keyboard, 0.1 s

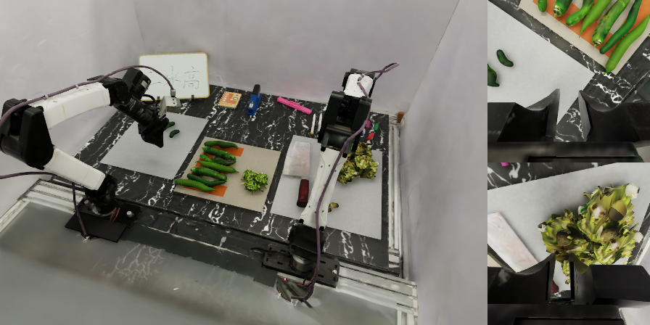R 328 748 799, 8 99 13, 89 -1 -45, 22. L -276 699 773, 55 82 17, 30 0 -96, 28. Camera 829, -1 72 69, 100 1 0

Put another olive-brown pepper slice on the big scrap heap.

R> a1 r2 w1 z17
